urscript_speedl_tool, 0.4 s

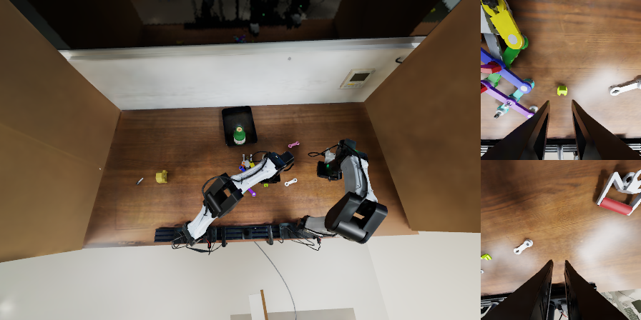R 381 798 233, 0 100 1, 98 0 -21, 17. L 125 847 221, 0 100 -1, 100 0 5, 32. Camera 910, -1 93 37, 100 1 0

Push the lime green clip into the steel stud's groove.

speedl(in_tool([0.000, 0.001, 0.000, -0.01, 0.00, 0.00]), a=5) # right
rq_move(213) # right
speedl(in_tool([-0.003, 0.003, 0.047, -0.02, 0.00, 0.03]), a=5) # left
rq_move(168) # left
